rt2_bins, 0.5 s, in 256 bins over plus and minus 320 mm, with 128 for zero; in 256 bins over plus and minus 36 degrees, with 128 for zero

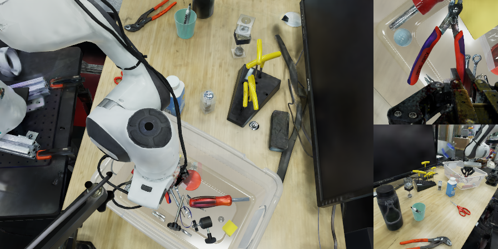R 474 -272 58, 0 -4 -100, 93 36 -2, 13. Camera 517 -466 815, 3 45 -89, 100 -6 0

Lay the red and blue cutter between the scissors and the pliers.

0 139 149 158 133 125 148 254
